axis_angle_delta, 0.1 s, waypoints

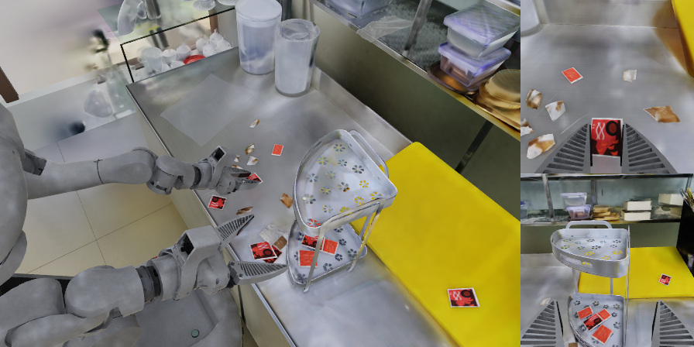R 330 -258 318, 92 0 -38, -2 -100 -3, 119. L 496 75 58, 77 5 -64, 7 -100 1, 39. Camera 126 -553 983, 34 53 -78, 84 -54 0

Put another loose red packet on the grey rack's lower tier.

left position: -1.1 -2.4 0.5; rotation: 0.44 0.25 -0.86 0.4; gripper: 3.5
